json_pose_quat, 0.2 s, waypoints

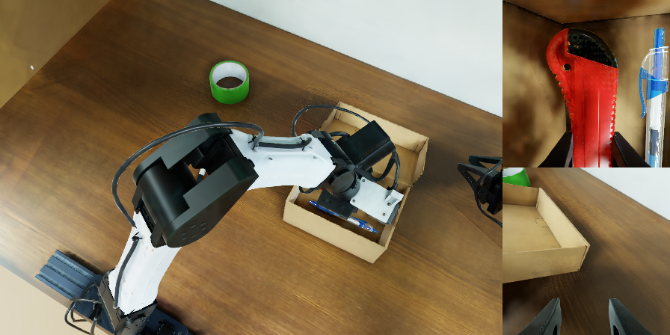R 535 -162 102, 38 85 -37, 88 -45 -14, 33. L 399 4 36, 31 -26 -91, -95 -1 -32, 25. Camera 1 10 811, 41 23 -88, 49 -87 0
{"right": {"position": [0.535, -0.162, 0.102], "rotation": [0.340, -0.725, -0.396, -0.448], "gripper": 0.033}, "left": {"position": [0.399, 0.004, 0.036], "rotation": [0.019, -0.681, 0.702, -0.206], "gripper": 0.025}}

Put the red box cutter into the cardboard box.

{"right": {"rotation": [0.341, -0.725, -0.397, -0.449], "gripper": 0.034}, "left": {"position": [0.395, 0.011, 0.026], "rotation": [0.026, -0.689, 0.697, -0.196], "gripper": 0.000}}
